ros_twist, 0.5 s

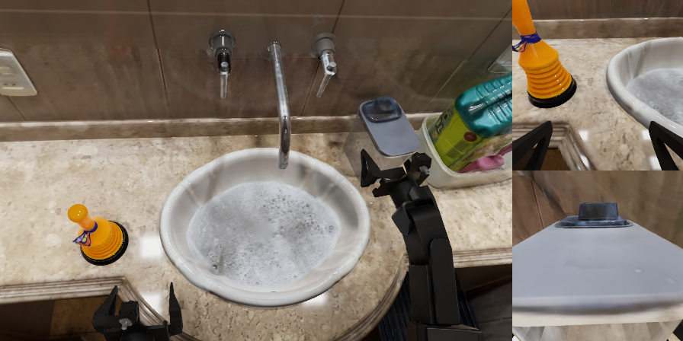R 817 -262 142, 98 17 -7, 17 -98 1, 90. L 558 241 63, 94 2 -35, 2 -100 0, 99. Base. Camera 429 109 794, 46 -12 -88, -6 -99 10

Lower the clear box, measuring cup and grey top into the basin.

right_twist: {linear: {x: -0.150, y: 0.166, z: 0.002}, angular: {x: -0.08, y: 0.55, z: -0.07}}
right_gripper: {position: 0.072}
left_twist: {linear: {x: 0.000, y: 0.000, z: 0.000}, angular: {x: 0.00, y: 0.00, z: 0.00}}
left_gripper: {position: 0.099}
cmd_vel: {linear: {x: 0.000, y: 0.000}, angular: {z: 0.000}}
